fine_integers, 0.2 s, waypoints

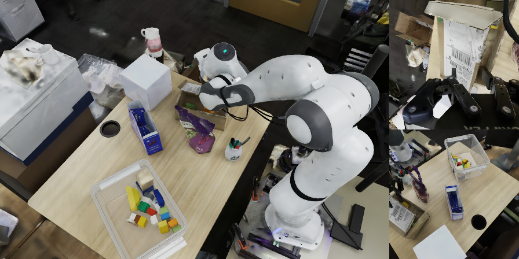R 486 -290 202, 28 -24 -93, -21 93 -30, 51. Camera 144 478 1163, 25 -49 -83, -89 -45 0
48615,-29005,20183,-3711,28345,-4072,5099

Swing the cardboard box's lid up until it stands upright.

47691,-28140,19432,-3490,27552,-6819,5125
